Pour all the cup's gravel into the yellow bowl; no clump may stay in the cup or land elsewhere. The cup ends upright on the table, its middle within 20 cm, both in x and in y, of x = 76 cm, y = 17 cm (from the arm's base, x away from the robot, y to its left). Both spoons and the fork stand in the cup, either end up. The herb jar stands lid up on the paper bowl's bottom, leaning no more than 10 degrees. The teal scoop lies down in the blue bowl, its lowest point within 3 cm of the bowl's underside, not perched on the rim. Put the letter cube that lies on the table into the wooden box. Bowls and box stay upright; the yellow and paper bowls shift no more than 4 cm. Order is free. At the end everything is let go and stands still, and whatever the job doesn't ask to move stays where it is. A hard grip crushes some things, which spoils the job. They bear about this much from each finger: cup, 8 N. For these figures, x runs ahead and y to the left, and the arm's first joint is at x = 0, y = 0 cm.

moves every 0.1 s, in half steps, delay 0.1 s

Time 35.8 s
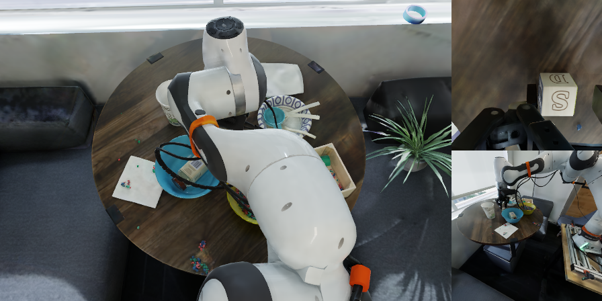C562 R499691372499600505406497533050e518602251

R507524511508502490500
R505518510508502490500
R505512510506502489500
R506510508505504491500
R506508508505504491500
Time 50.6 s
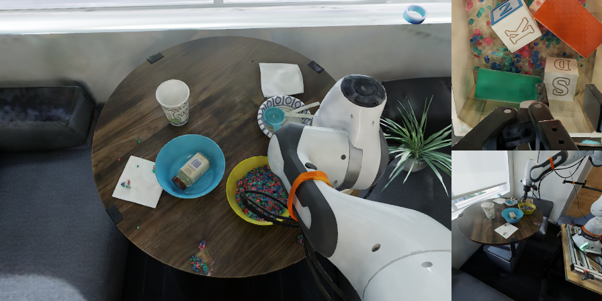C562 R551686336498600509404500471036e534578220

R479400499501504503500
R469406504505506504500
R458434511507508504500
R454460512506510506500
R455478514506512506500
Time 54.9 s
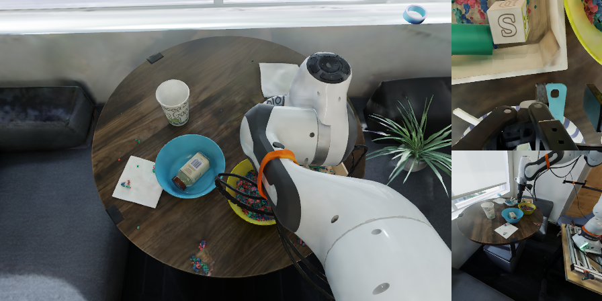C562 R537684347497599511401498486036e529580227

R502530526
R502530526
R502532524
R502532524
R502526524
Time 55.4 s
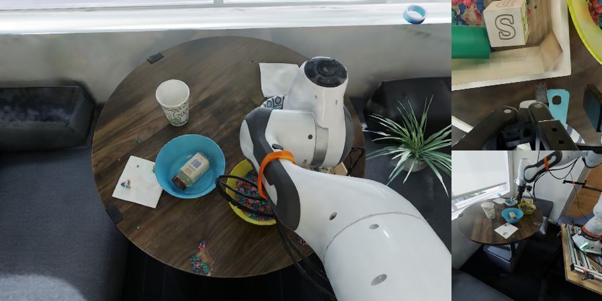C562 R537687347497599510401498486036e530581228

R503522522
R503516522
R503514522
R503514522
R503514522
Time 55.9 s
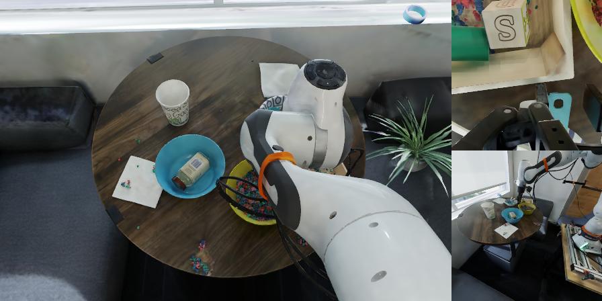C562 R537688348497599510401498486036e530582229

R500514519
R500510513
R502506507
hold
R504496495
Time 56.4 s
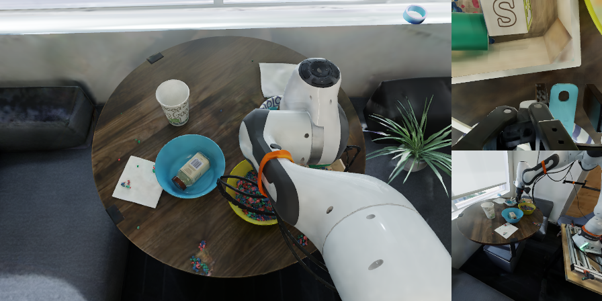C562 R537691351498599511401499487036e531585231

R501494492
R499494491
R498496493
R498496493
R497496495
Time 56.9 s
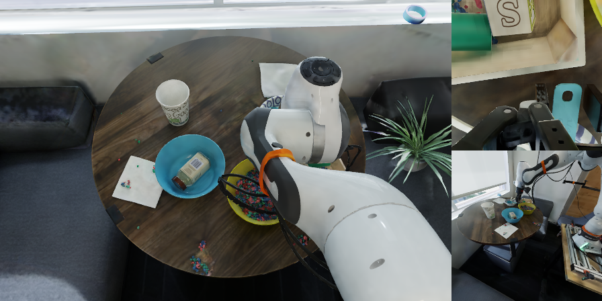C562 R538691351498599510401499487036e531585231

R497496495
R497496495
R497496495
R497498495
R497500495
R497502495
R497502495
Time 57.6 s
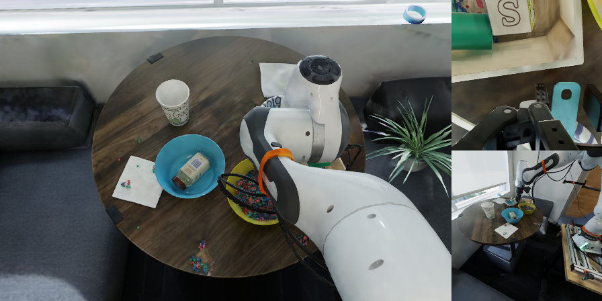C562 R538690351498599510401500487036e531585231

R497502495
hold
hold
hold
hold
hold
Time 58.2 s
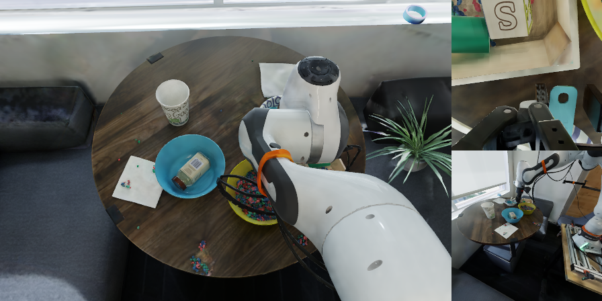C562 R538690350499600509401500487036e530585231

hold
R501500503502500501464
R501500503502500501464
R499500502502500501467
R499500502502500501477
R497500503502500501479
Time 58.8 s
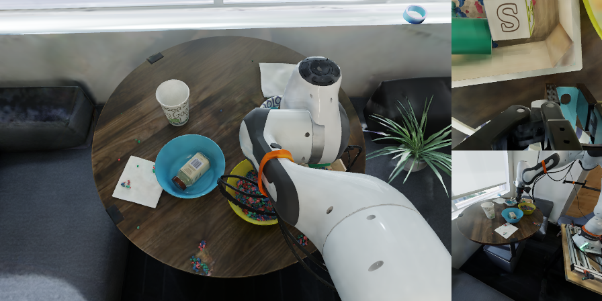C562 R538690350499600510401500487021e531584231

R497500503502500501480
R497500501502500501480
hold
hold
hold
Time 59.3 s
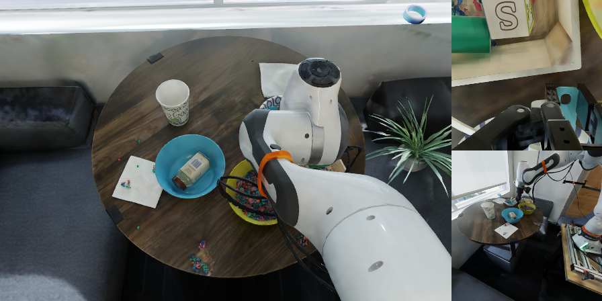C562 R538690350499599510401500487021e530584231

hold
R500480500
R500458500
R502424501
R503396499
R502396494
R504406495494496500490
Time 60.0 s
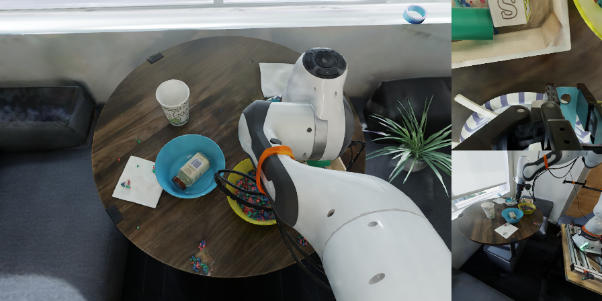C562 R537681351498599513401500488021e529581228

R503440497494496500490
R503470499496496501490
R504492501
R504502501495498503490
R504502501495498503490
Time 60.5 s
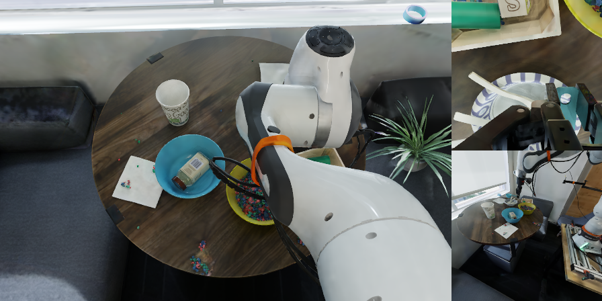C562 R537671350500599512401501488021e526577226

R504502501495498503490
R503500505
R502500507
R501500509
R497502508
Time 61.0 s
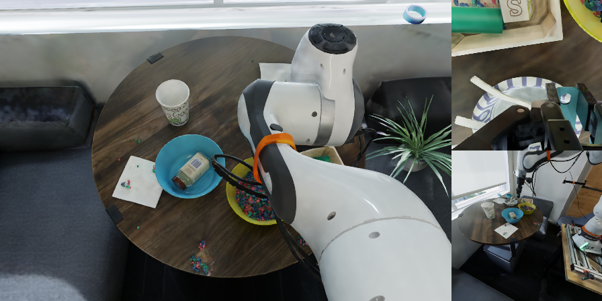C562 R538671349499599510401500487021e526578226

R496502507
R494500504
R496500501
hold
hold
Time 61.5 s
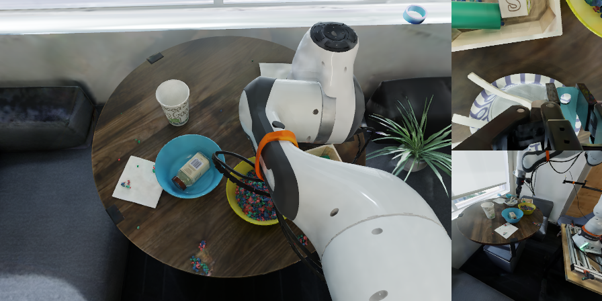C562 R538671350498599510401499487021e527579227

hold
R503498497
R503498497
R503498497
hold
R503498497
hold
R486502504503508499490
R471506511503518499490
R444514523505530497490
R425520534508538496490
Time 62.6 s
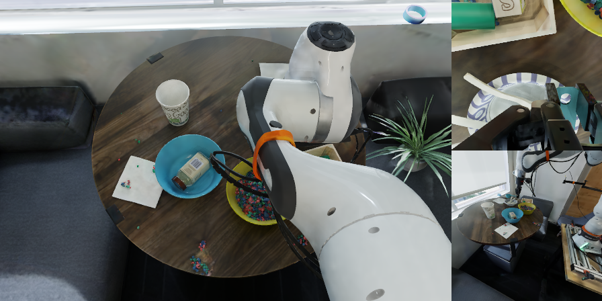C562 R535672351498599510400499491021e526579227

R439520530508532494490
R439522532511534493490
R440526533511538493490
R458524526511532493490
R448526529511534493490
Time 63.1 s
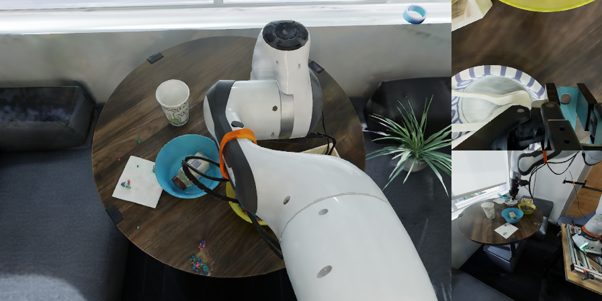C562 R521674357500599513401499513021e521579231

R440528533511538493490
R453524526509532492490
R443528531511534493490
R437532538513538494490
R451530534510530495490
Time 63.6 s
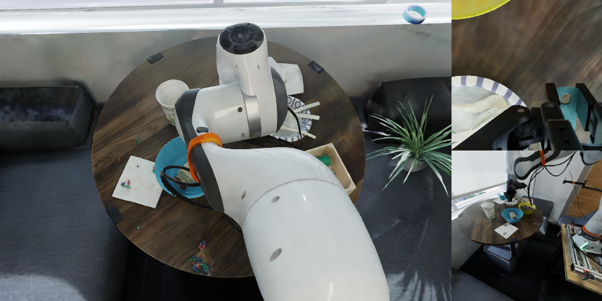C562 R509676361507598516407500537021e514580235

R452542535510526497490
R458550536510526497490
R473562535510520497490
R483570530507512498490
R491568527505506497490
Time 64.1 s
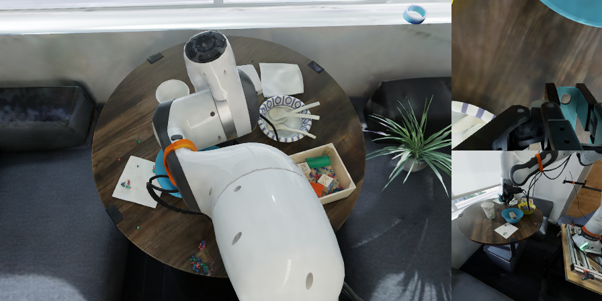C562 R502682363511598518413501549021e510582238

R497552522504504499490
R499544521
R497538520
R498536518505500497490
R496536518505498497490
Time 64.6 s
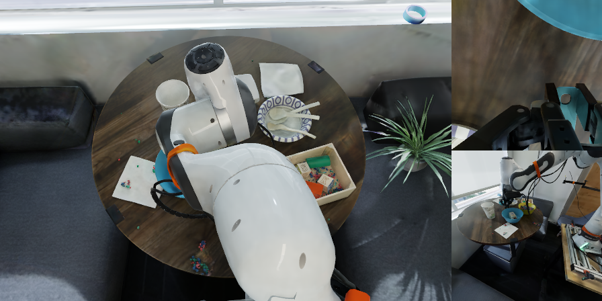C562 R502689364511598517414500552021e510585241

R494536517505498497490
R494536517
R495536515
R495532515
R495526515
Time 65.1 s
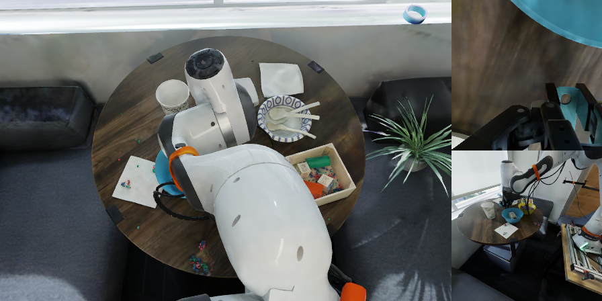C562 R501692364511598517414501551021e511587242

R496520513
R496518513
R496516513
R496516511
R497512508
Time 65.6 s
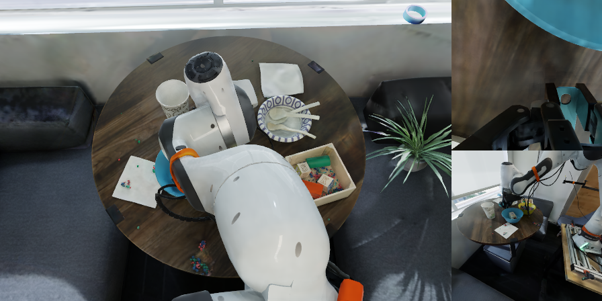C562 R501694365512598519414500551021e510588243

R498506506
hold
R501496503
R502496501
hold
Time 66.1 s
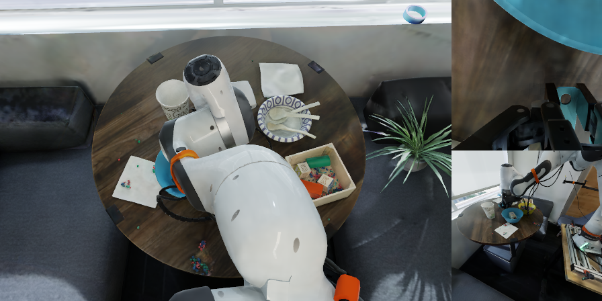C562 R501696366512597520414500551021e510589244

hold
hold
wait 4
R499500496500500500516
R499500496500500500516
R499500496500500500516
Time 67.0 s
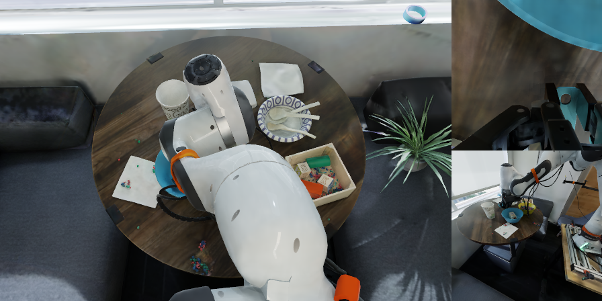C562 R501695367512597520414500551028e510589244

R499500496500500500508
hold
hold
hold
hold
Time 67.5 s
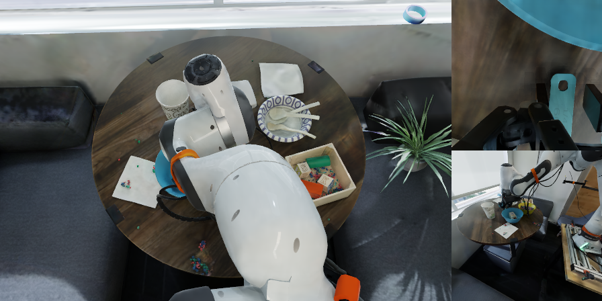C562 R501696366512597520414500551036e510588244

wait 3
R500478500
R500460500
R503428499
R501404496499502502500
R513402492498510506500
R523408489497514509500
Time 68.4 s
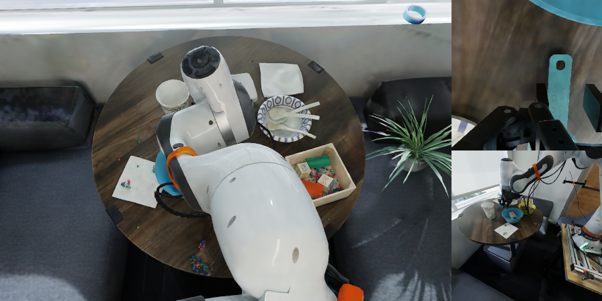C562 R502687367513597522415500552036e510585241

R545432492499524515500
R561454493501532517500
R571476495504540520500
R576488494503546522500
R577492497505548523500
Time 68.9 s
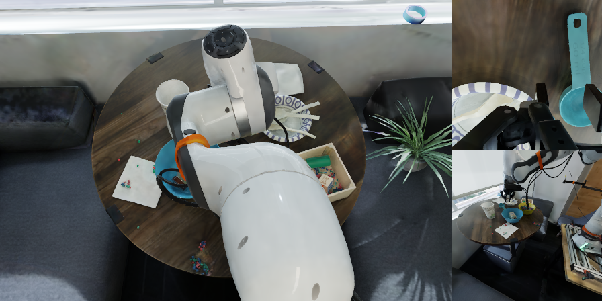C562 R512676366511597523426493566036e511581236

R576492500507548523500
R575490504509548522500
R575490504511548523500
R575488504511548523500
R575488504511548523500
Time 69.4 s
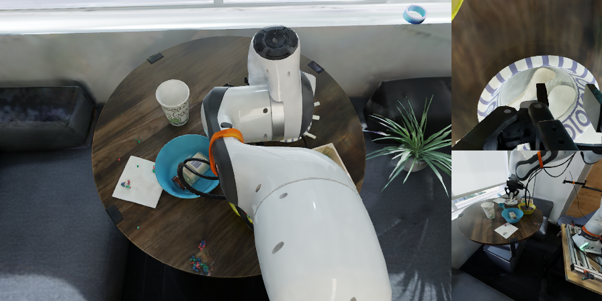C562 R528675366507597525451482585036e515580235

R575490502511548523500
R573490504511546523500
R573490504511546523500
R574490506509548522500
R574488506509548522500
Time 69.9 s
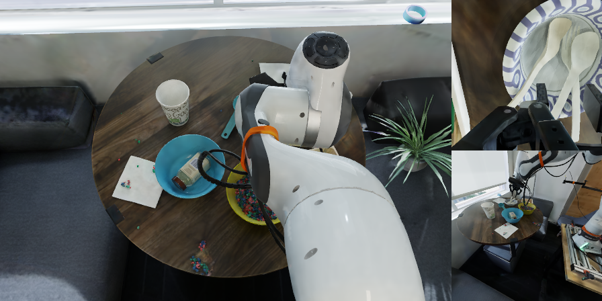C562 R546673365505595530484472595036e519580233

R568488510509544522500
R548490514509534518500
R541494516509528516500
R534498518508524515500
R530500517508522515500
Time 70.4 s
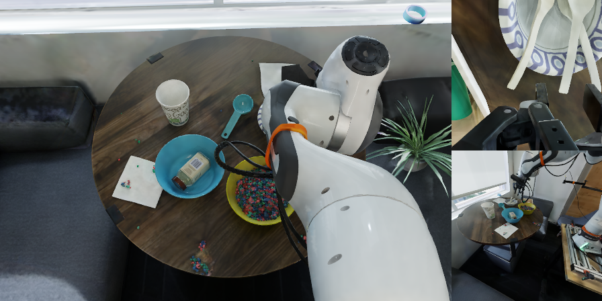C562 R557671364505594532506467594036e522581232

R528500518506520515500
R523502520506516513500
R518502521505514510500
R516504522505512510500
R516504522505512510500
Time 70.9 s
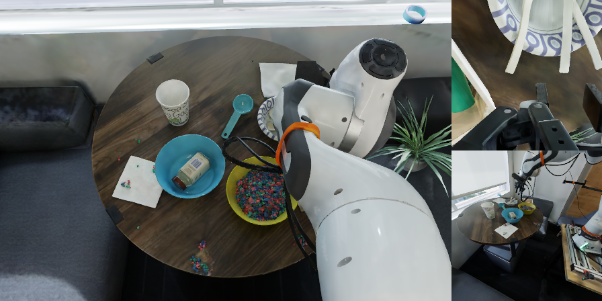C562 R562670363505594534518466592036e523581232

R518506523505512510500
R515506524505510510500
R509508524505506510500
R504508525505502510500
R501508523504502508500
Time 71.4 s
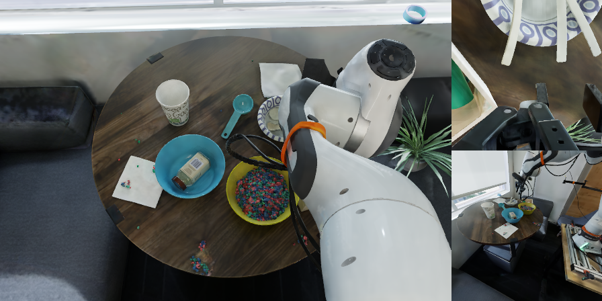C562 R565670363505594535525465590036e523581232

R499506523504500508500
R499506523504500508500
R499506523504500508500
R497506520
R497506516
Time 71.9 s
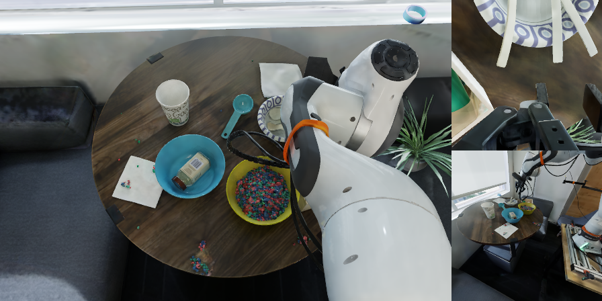C562 R565670365504593536527465590036e524582232

R497504509
R497500503
hold
R497496495
R498498493
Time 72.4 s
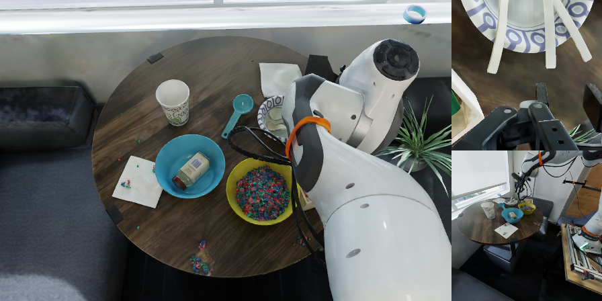C562 R565671367502593537527464589036e525584234

R498498493
R498500493
R498500493
R498500493
R498500493
R498500493
R498498493
R499498496
R499498496
R501516503499498497500
R502534511499494497500
R504558520499494497500
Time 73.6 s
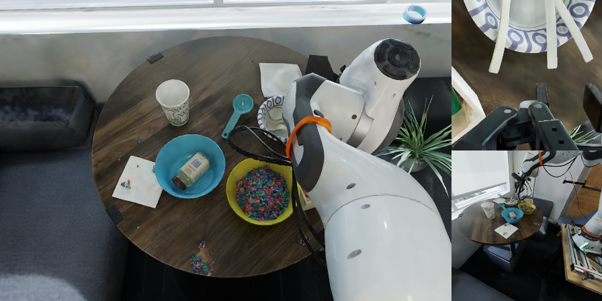C562 R565671367501593536526465590036e525584234

R505572529499494497500
R505570535
R509562543503496497500
R512550546506498496500
R514542545506498494500
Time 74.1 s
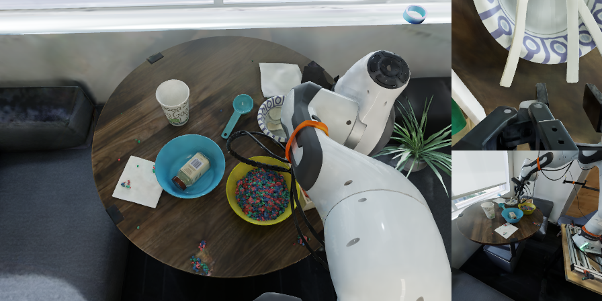C562 R564681367499594534524468592036e527588237

R514536541506500494500
R512530538504500493500
R513528536504500493500
R514528534504500493500
R516528533504500493500
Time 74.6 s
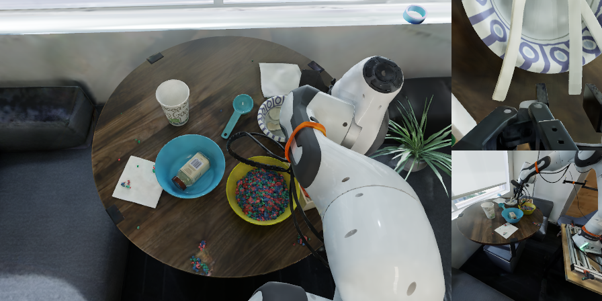C562 R564686369498594534524467591036e528591239

R516528533504500493500
R517522531505500491500
R516518529505500491500
R514514526505500491500
R514510526503500491500
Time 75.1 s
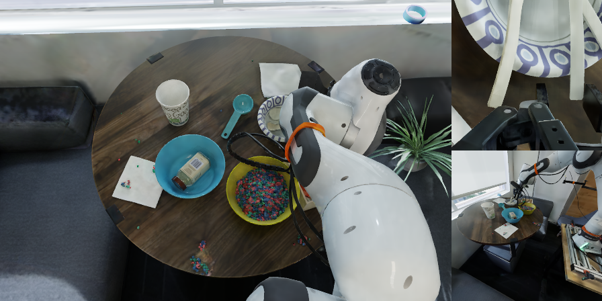C562 R564689371497594535524467591036e529594241

R515510524503500491500
R515510524503500492500
R512512521503500492500
R508510515
R506506508
